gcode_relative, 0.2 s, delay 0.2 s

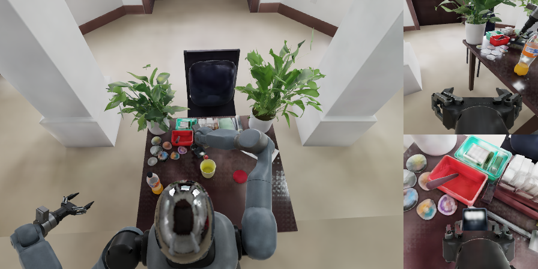R 628 -21 47, 30 15 -94, 46 -89 0, 62. L 298 568 157, 71 -41 -58, -48 -88 3, 103. Camera -92 -40 1299, 55 -1 -84, -5 -100 -2

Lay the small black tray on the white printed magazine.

T1 G91 G1 X0.9 Y0.1 Z7.5 A0.0 B0.0 C0.0 S42.3
